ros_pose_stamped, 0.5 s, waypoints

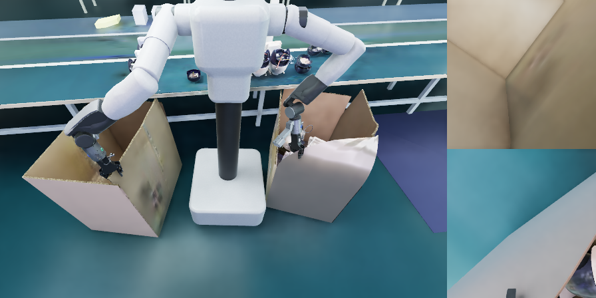R -112 -371 -155, -32 -23 -92, 76 52 -39, 26. L -321 504 -71, -3 -14 -99, 55 -83 10, 29. Camera -863 -5 748, 66 3 -75, 3 -100 -1
right_pose: {position: {x: -0.1116, y: -0.3708, z: -0.1545}, orientation: {x: -0.457, y: -0.866, z: 0.178, w: 0.092}}
right_gripper: {position: 0.0261}
left_pose: {position: {x: -0.3207, y: 0.5036, z: -0.0714}, orientation: {x: 0.956, y: 0.284, z: -0.033, w: 0.064}}
left_gripper: {position: 0.0288}

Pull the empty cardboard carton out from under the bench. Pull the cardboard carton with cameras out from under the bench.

right_pose: {position: {x: -0.1170, y: -0.3706, z: -0.1540}, orientation: {x: -0.457, y: -0.866, z: 0.179, w: 0.095}}
right_gripper: {position: 0.0143}
left_pose: {position: {x: -0.3230, y: 0.5011, z: -0.0714}, orientation: {x: 0.956, y: 0.284, z: -0.033, w: 0.064}}
left_gripper: {position: 0.0162}
